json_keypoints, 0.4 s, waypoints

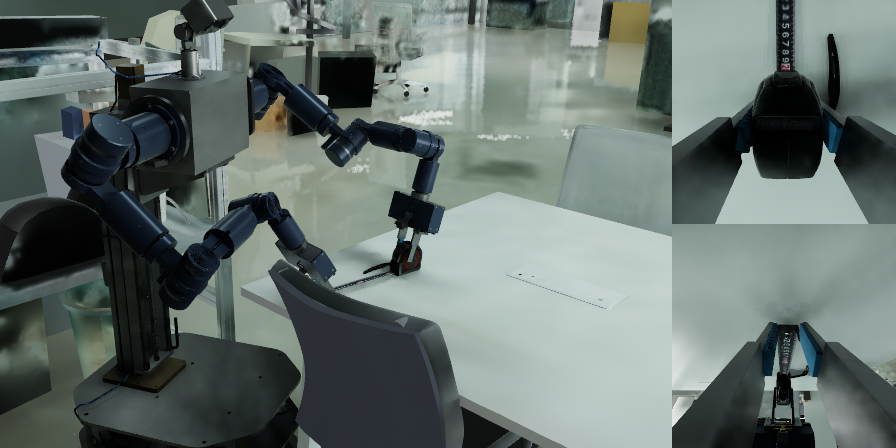R 362 -10 26, 29 45 -84, -84 54 0, 22. L 506 207 55, -17 -26 -95, -84 55 0, 42. Camera 993 -1678 852, -32 88 -34, 94 34 0
{"right": {"points": [327.3, -64.2, 127.2, 379.9, -21.5, 25.9, 344.7, 1.0, 25.8]}, "left": {"points": [526.7, 238.5, 169.2, 480.0, 223.7, 55.4, 531.9, 189.8, 55.4]}}

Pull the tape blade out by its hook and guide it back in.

{"right": {"points": [324.4, -67.1, 127.6, 367.6, -19.0, 26.0, 350.8, -8.2, 25.9]}, "left": {"points": [527.7, 242.7, 169.4, 499.1, 216.3, 55.4, 516.0, 205.6, 55.4]}}
